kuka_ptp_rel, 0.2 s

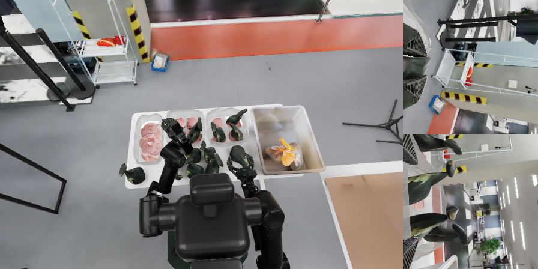R joints 40 -5 1 -128 -9 -6 6, 397 -198 193, 99 15 -2, 15 -98 -10, 95. L joints -20 10 -22 -121 38 42 76, 577 221 296, 82 51 -27, 54 -84 7, 25. Camera -132 31 1374, 49 -2 -87, -5 -100 -1

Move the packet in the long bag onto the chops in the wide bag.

L: PTP_REL {A1 0.24, A2 -0.84, A3 -0.98, A4 1.98, A5 -2.05, A6 -2.61, A7 0.17}
L: GRIP(0.0)
